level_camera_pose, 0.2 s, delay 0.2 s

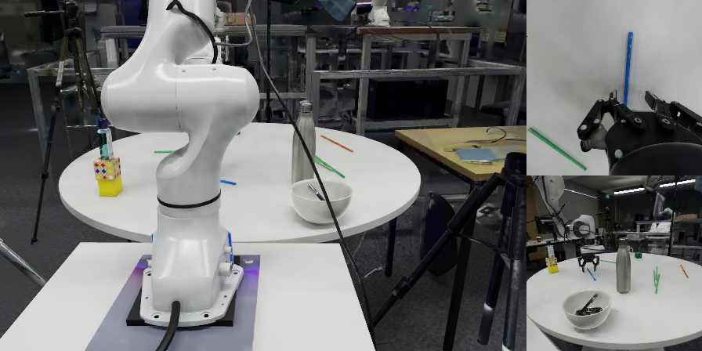R -191 456 1296, 0 100 -3, -49 -3 -87, 66. Camera 478, 0 34 94, 100 0 0
R452614574500600497451497413066

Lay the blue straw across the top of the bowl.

R452617576500600500451500413026
